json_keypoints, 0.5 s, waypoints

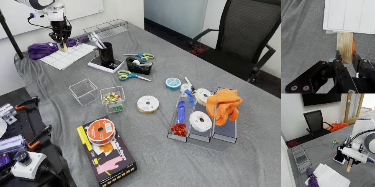R 442 312 160, -7 14 -99, 92 39 -1, 24. Camera 234 -709 631, 42 61 -67, 80 -60 -4
{"arm": {"points": [450.9, 294.8, 278.5, 422.2, 303.5, 160.3, 462.7, 320.5, 159.9]}}

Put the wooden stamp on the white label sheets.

{"arm": {"points": [475.0, 381.4, 225.9, 456.6, 395.7, 107.8, 475.6, 403.1, 107.5]}}
